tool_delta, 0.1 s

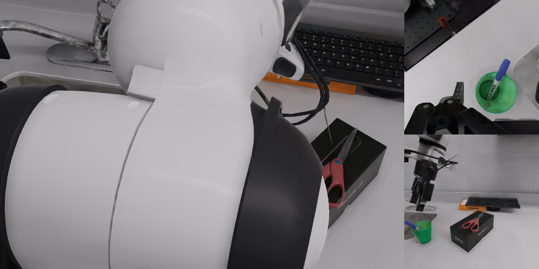R -14 711 600, -36 90 -24, -63 -5 77, 82. Camera 885, 0 75 66, 100 0 0

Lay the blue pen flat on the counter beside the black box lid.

R502511504499505510500
